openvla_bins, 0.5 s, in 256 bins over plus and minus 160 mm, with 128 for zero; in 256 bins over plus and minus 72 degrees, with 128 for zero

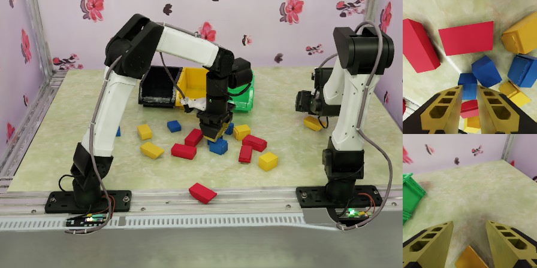R 341 -94 1394, 4 -9 100, 99 12 -3, 54. L 41 6 1267, 0 82 57, 55 -47 69, 22. Camera 748, 0 -83 -55

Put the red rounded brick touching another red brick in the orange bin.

103 142 86 102 126 139 145 126 102 109 129 129 127 55
